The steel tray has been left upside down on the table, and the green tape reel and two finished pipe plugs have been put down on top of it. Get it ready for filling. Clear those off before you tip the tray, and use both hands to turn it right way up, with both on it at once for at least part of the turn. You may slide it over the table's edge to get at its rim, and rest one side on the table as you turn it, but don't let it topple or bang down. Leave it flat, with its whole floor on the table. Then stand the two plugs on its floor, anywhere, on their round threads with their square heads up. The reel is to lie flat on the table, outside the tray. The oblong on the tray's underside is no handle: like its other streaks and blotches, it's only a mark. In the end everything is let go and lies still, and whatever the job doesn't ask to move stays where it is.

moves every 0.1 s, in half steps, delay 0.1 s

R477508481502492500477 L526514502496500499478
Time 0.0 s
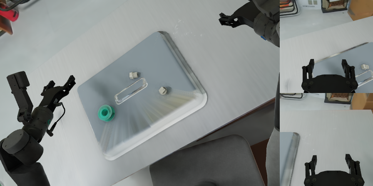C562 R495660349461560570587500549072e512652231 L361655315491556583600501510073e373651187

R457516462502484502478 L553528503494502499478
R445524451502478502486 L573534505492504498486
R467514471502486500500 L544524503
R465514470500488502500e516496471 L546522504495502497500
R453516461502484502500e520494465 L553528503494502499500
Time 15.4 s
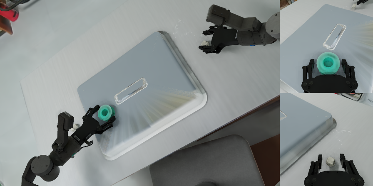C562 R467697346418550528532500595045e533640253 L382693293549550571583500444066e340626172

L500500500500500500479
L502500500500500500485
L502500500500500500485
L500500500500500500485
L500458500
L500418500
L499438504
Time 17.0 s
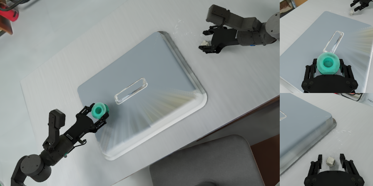C562 R467697347418551528533500595045e532640253 L381683293549550571582500443057e337621171

R443474517499510496460 L432500514
R431492516496514491460 L427500517
R425496517496514491468 L422500518
R446492513499508496488 L446500513
R448494513497508495500 L447500511
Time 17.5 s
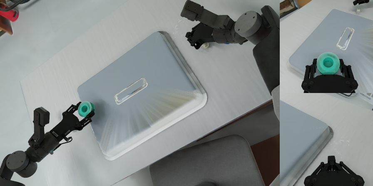C562 R454693352426556536543500590000e527643254 L366683296549550571582500443057e334619174

R442500520495514493500 L438498511
R424494521495514493500 L423498516
R448496512497508495500 L448498513
R448492513497508495500 L448502513
R442500520493516492500 L438504513
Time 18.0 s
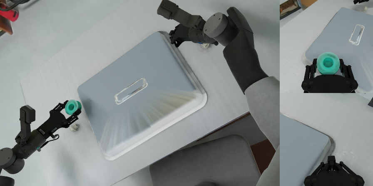C562 R441693357434562541553500585000e517644257 L352683298549550571582500443057e333619178

R422496518495516493500 L425504517
R450498512497508495500 L450502512
R457498509495506497500 L461514510
R456504515493512494500 L459526510
R439498516495512495500 L457538509
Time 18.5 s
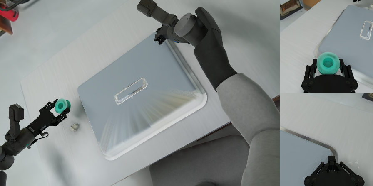C562 R428693361443568546562500578000e504644261 L339685301549550571582500443057e333622184

R441500516495512493500 L463542511
R443500517493512494500 L474550509
R442502514493512494500 L478554508
R448510515493514494500 L485556505
R450518514493512496500 L485556505
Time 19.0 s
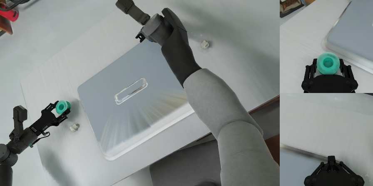C562 R414694366453573549571499570000e489641266 L330697302549550571583500443057e336628194

R472514506495508497500e475478521 L491546504
R490504500 L497536503
R502504498 L502518502500498500517
R502504498 L504506501500498500517
L502502498500500500513
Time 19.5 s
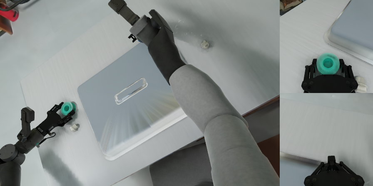C562 R409696368456575549574499567000e483637269 L329705303548550572583500444064e339631201

hold
hold
hold
hold
L498470498
L495440493
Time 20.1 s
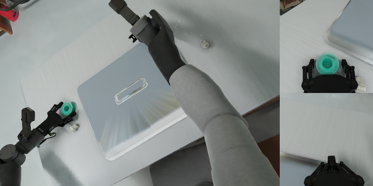C562 R409696367456575549574500567000e483637269 L329705303548550572583500444072e338631199

L493450492
Re514496511 L505456503498498502500
Re516496512 L515444515495492503500
L511450515497494503500
L521472519492490507460
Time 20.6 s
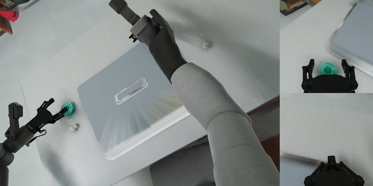C562 R410696368457576549574499567000e485637270 L329691305545552573585500448072e334625191

R495500497 L524482530486478507460
R497500497 L535482538484478507460
Re516494512 L536490540484478507460
Re517494514 L537494545484478507472
R503498503 L540496543485478505488
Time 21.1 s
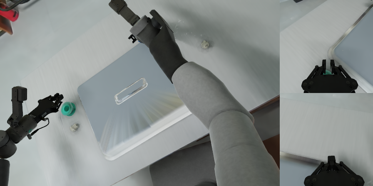C562 R409696367456576549574500567000e486636271 L334688313525565572594500467006e334625189

L539494547485476505500
L539496547485476503500
L541494550485478501500
L539496547484478501500
Re514494511 L539498549484476501500
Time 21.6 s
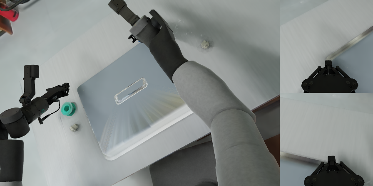C562 R409696367456575549574500567000e487636272 L341688323506577564599501489000e342634201

Re514492513 L537504549484476499500
R503500505 L526500532492488498500
L519506525492488498500
L510518521488482499500
L523516525491486496500
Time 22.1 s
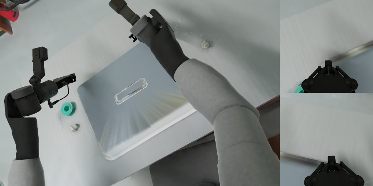C562 R410696368456575549574499567000e488635273 L347690331496584554600501506000e353640216

L511506515494492499500e511498527
L507510508494492499500e504494519
Re512494511 L501514506494492501500
Re512494511 L509516508494494499500
L507512506496494499500
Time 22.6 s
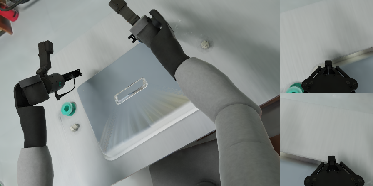C562 R409696367456575549574500567000e489635274 L349693335493587549599500515000e359641223

L505510505496494499500
R497500495 L505510505494494499500
R497500495 L503510505496494499500e499492514
L503508505496496499500e492492509
L498506500
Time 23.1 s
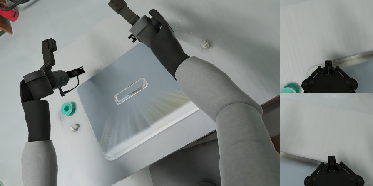C562 R409696367456575549574500567000e490634275 L350696336491589545598499520000e362641227

Re509494508
Re507494508
R501498504
hold
hold
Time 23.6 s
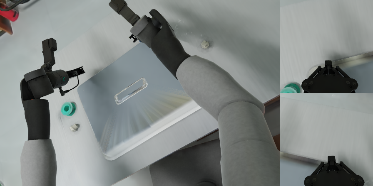C562 R410696368457576549574499567000e491634275 L350696336491589544598500521000e361640228

hold
hold
hold
hold
hold
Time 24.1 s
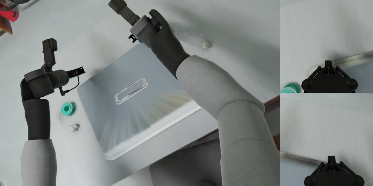C562 R409696367456575549574500567000e491634275 L350696336491589544598500521000e361640227

R506520493 L504520491
R507540485 L508542483
R514540472498498500500 L512536474
R517522467 L511516470
R520504465 L515502468e491510463
R520502461 L522500466e489510463
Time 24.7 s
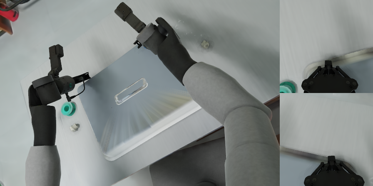C562 R412701363456575549574499568000e495637272 L353702331491589544598500521000e362643222

R533504452498502500500 L528502455
R541504441 L540502447
R540506439 L542502446
R540504439 L542502446502502498500e496510444
R542504437498502502500 L543502444e488504442
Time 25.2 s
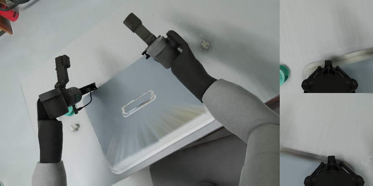C562 R421701351456575549574499567000e506644262 L362702320491589545598500521000e364647211

R542504439 L535504442
R534504448 L535502452
R528502457 L529500459
R512468484 L511466486e485494495
R496436507 L496432509e483492523
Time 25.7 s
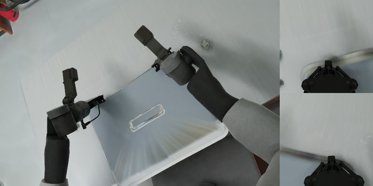C562 R429700339457576549575500566000e515647252 L370701308491589544598500520000e365649201

R490444516 L484444519
R492476507 L495478513
hold
hold
hold
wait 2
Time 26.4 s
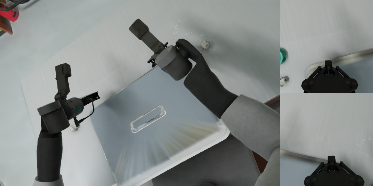C562 R428693341456576549575500566000e515647253 L369694310491589545598500520000e362648202

R506476481 L498490491506508509500
R512454464 L496480483512514521500
R510458471 L498486479510512519500
R513472468510494500530 L501486478510512519500e435462470
R519476459519488498530 L495478474515516526500e424452465
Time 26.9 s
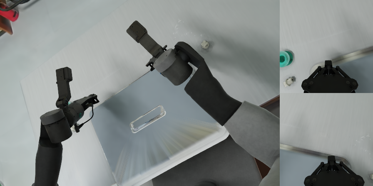C562 R430686335456575549574500567003e518647249 L368690308484584552599510513000e356644197

R518488445521484496522 L494476470516520530540
R517494440523480499505 L501478467517520528540
R518502436525480499500e585466473 L501480467517520528537
R519504439525480497500e579462474 L501480467515520526517
R518506436524480495500 L501480467515518526506
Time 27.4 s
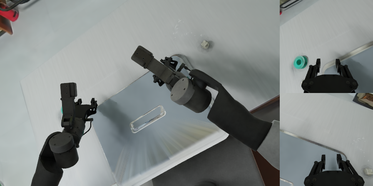C562 R435682323449563558564483575029e536642241 L366683302474568569594534502043e342633188

R518504436523480497500 L499480467517518528500
R518504436523480497500 L501482467515518528500
R520506437523480497500 L499482467515518528500
R520506437523480497500 L499480467515518528500
R520508437523482497500 L499482465515518528500
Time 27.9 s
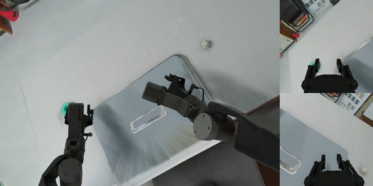C562 R439682308440550562550464578029e551632235 L365676296471548583581558496046e334623182

R519506439523482497500 L499480467515518526500
R520506437523480497500 L497482467515518528500
R520506437523480497500 L496482469515516528500
R522510437523482497500 L496484469515516528500
R523510439523482497500e520472484 L495482468517518528500
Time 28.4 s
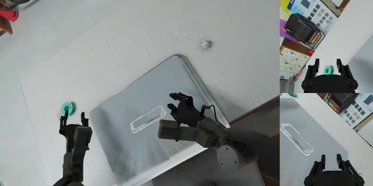C562 R444681294430536562537444574029e560622232 L364669289475526593563578495046e329613178

R523510439521480496500 L493484468515518528500
R525510442523482497500 L493484468515516528500
R523510441524482495500 L494482470515516528500
R522510437522482494500 L494484470515516528500
R521508439523482497500 L494480470517516528500
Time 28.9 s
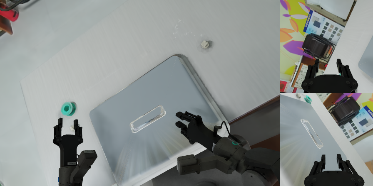C562 R448681279421524556524427564029e564616230 L363662282487505599541591501046e326606177

R523510439523480497500 L494482470517516528500
R523510439523480497500 L492482470515516528500
R523508441523482497500 L492482470515516528500
R523508439523482497500 L494480470516518530500
R523510439524482495500 L494480470516518530500
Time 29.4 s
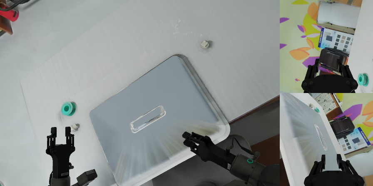C562 R453681264412512547514413548029e565613230 L363655275503487599517598513046e324600177

R523512441524482495500 L492480472517516528500e498480491
R522524445523482497500 L492480472517516528500e498480491
R521534449523482497500 L492478472517516528500
R514548464526482495500 L492478472517516528500
R509556479526482495500 L491476474517516528500
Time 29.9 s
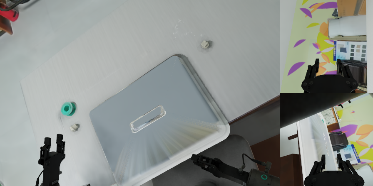C562 R458685250406505533505404529029e565614228 L362649268524474594495596528046e323595176

R505562495525482497500 L491478474516516530500
R502564502525482497500 L490478471517516528500
R503540507515490497500 L492490480509508516500
R501534506509494498500 L490500492501498506500
R497536503508492500500e477530493 Le510508480
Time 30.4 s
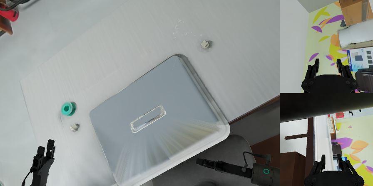C562 R458697249402501521501401510029e559624228 L361644262541470586480589541046e326593169

R498538508509492498500e475530493 Le514512474
R501532513509496498500
R500526508506496499500
R499522506504496499500
R500518502 Le521518470
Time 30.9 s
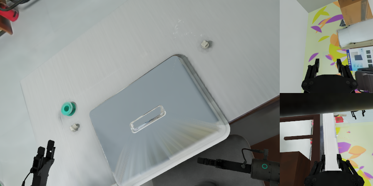C562 R458704250401500516500400504029e554630228 L361644262540470586480589540046e327594166

R500514502504498499500 Le524522462
R500514500 L494498501
R500514502504498499500
R500514502
R502510502 Le525522469
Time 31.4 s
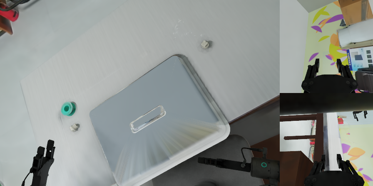C562 R457708250401500515500400501029e551632228 L361644262540470586480589541046e329596163

R500506500 Le525522471
L494500501
hold
hold
hold
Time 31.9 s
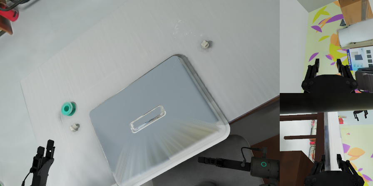C562 R457708251401500515500400500029e550633228 L361644262540470586480589541046e332598160

hold
hold
hold
hold
hold
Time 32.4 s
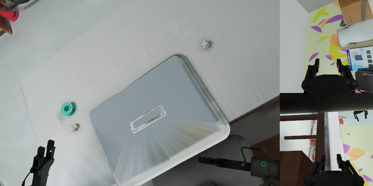C562 R457709251401500514500400500029e550633229 L361644262540470586480589541046e333598159

R483502511500496500500 L495500493
R467502522 L491500486500498500500
R466498525 L494500491e517508479
R473498519502498500500 Le521516476
R485498511502498500470 L496498501
R494496507500500500470
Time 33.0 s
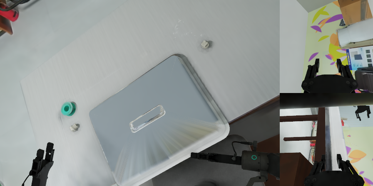C562 R451709254401501512499400500023e548635230 L360644260540470587479589540046e335599156

R500498502500500500483
R502504500
R504504501
R504504501
R497478512491500494498
R491450523484500490498
R490450520490500498497
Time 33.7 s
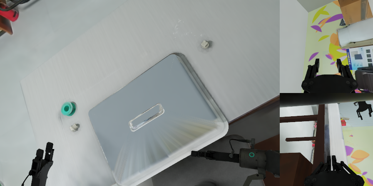C562 R450707256401505511495400504003e550633231 L360644261540470587479589540046e335600155

R483444521490500500497 Le518514483
R482436527483500494497 Le523518478
R480424535483500494497 L496498499
R486446519490500500497
R483448521492500500497
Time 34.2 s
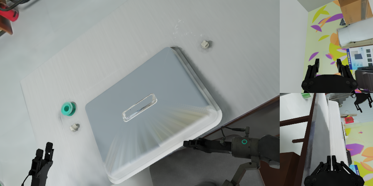C562 R447695263401513510489402517003e559623235 L360644261539470587479589540046e338602153

R479442530485500495497 Le522518482
R475428540485500495497 Le525520481
R482448525492500498497 L498498502
R482450527492500498497
R478444534485500495497
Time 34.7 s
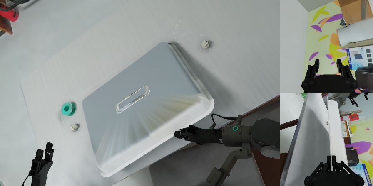C562 R444684269402520509483406529003e562616238 L360644260539470587479589540046e340603151

R475434542488500497497 Le521516486
R476434538488500497497 Le524518485
R476432538485500495497 L496498501
R476426538483500494497
R476424536483500494497
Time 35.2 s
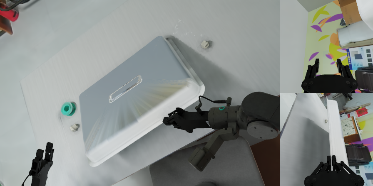C562 R439671278404529505476413544003e564612243 L360644261539470587479589540046e343605149

R478424536483500494497
R485448523490500498497 Le521516488
R482450527491500496497e492510510 Le521516488
R478444534483500492497e486516519
R475436540486500497497
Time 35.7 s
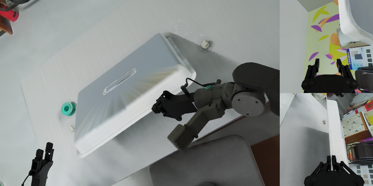C562 R436659285407537500469424557003e563610248 L360644261539470587479589540046e345607148

R476442536488500497497
R476448536487500495497
R472444543485500495497 L528500514e522522492
R471442551483500494497 L553498530e526530495
R470442553483502494497 L564490536
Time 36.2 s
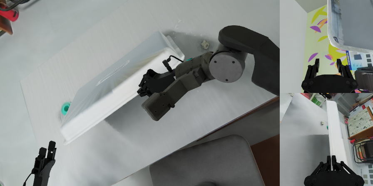C562 R431647295410544493464436567003e557615256 L363645263540471587478589539046e347609148

R480460539489502496497 L546492524
R488478516 L546494524
R495490503 L557496531
R496494499 L566492535
R496494499 L546492524
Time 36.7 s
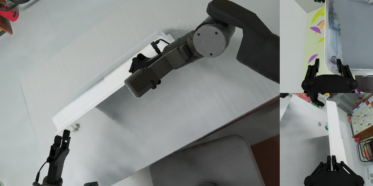C562 R428642301412546491462442572003e552617263 L376644270540471587478589539046e350615148

R496494499 L546494524
R496494499 L557496531
R496494499 L566492537
R497496497 L546492524
R498496498 L546490524
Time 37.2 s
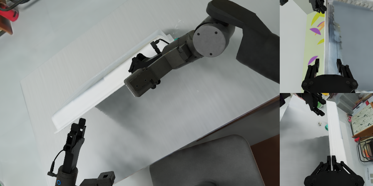C562 R428641301412546491462442572003e552617263 L389644278540471587479589540046e354623151

L556494532
L562490534
L544492524
L537492520
L537494520
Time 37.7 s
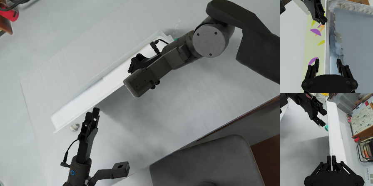C562 R427641301411546491462442572003e552617263 L401643284540471587479589540046e358630155

L533494517
L528494514e505514515
L522496513e501512515
L519498508
L515498507
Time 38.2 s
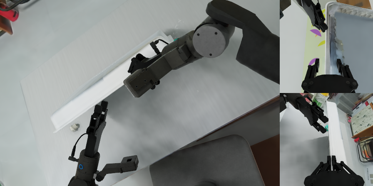C562 R427641301411546491462442572003e552617263 L408643288540470587479589540046e360634158

L513498507
L513498507
L513500507
L513500507
L507498504
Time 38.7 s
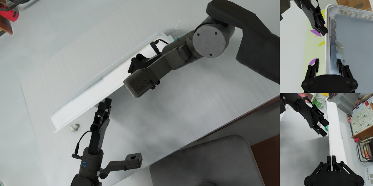C562 R427641301411546491462442572003e552617263 L411643290540470587479589540046e362636160

L504498501
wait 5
L509492516
L516488532
L517484536
L516486532
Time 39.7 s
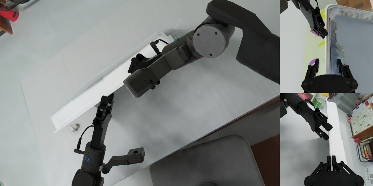C562 R427641301411546491462442572003e552617263 L413641294539470587479589540046e364638162

L513492525
L510494521
L506498511500500500460
L501500504500500500460
L500502500500500500467
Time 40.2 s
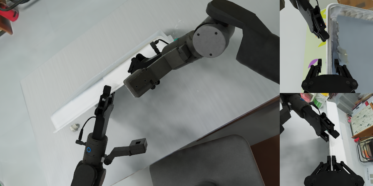C562 R427641301411546491462442572003e552617263 L416639299539470587479589540024e365641167

L500502500500500500486
L500502500500500500487
L500502500500500500487
R490474520489500496497 L490476520489500494490
R480448539478500489497 L480452539478500489490
R474440544480498490497 L475444542480500490490
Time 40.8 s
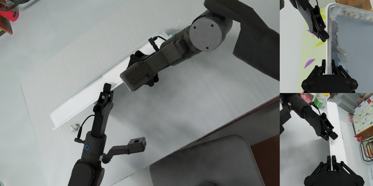C562 R427639303413548488461448576003e549617266 L415637302539475589483592534014e365642167

R475448542481498492497 L476450538482500490490
R474456544479500491497 L475458540481500492490
R474460546480500490497 L475462542483500492490
R474464548480500490498e449458559 L474466546482498490490
R475466550480500490498e451448557 L476468546482498490490
